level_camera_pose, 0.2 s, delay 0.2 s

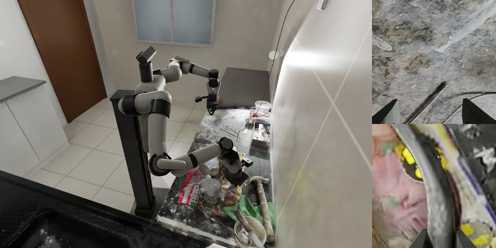R 239 783 626, 14 98 15, 65 2 -76, 18. L 165 657 1100, 0 100 0, 10 1 99, 42. Base. Camera 803, 0 56 83, 100 0 0
R560696406514598515565502424018 L541664525500600500510501599042 B500500500

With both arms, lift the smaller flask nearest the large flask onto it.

R560696406515598514565501424034 L541664525500600499510501599042
